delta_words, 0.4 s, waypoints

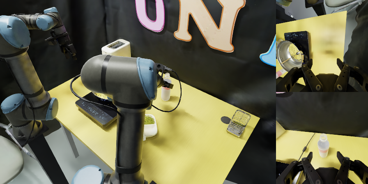R 141 749 954, 40 64 65, 85 0 -53, 87. L -452 687 1150, 20 96 -17, -72 26 64, 87. Camera 912, -1 65 76, 100 2 0

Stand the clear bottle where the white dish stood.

R right 27 down 45 away 46 open 1 L right 0 close 1
